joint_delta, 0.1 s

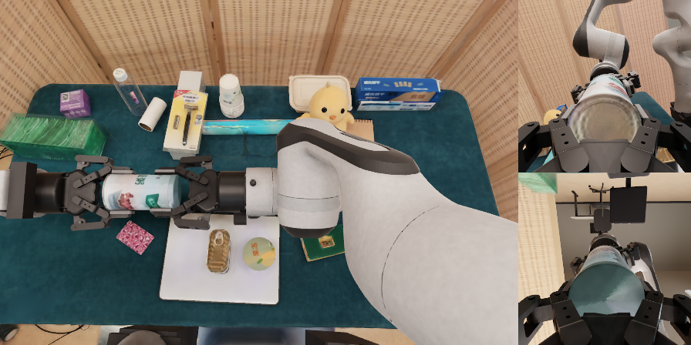R joints 48 -2 -18 -149 112 104 -15, 327 180 306, -7 100 1, -100 -7 1, 63. L joints 21 0 21 -147 -56 71 123, 323 243 302, 8 -100 -1, -96 -7 -26, 63. Camera 157 -3 856, 37 1 -93, 6 -100 1

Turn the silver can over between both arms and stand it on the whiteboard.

R500496500496496504500460 L500500500500500500500522
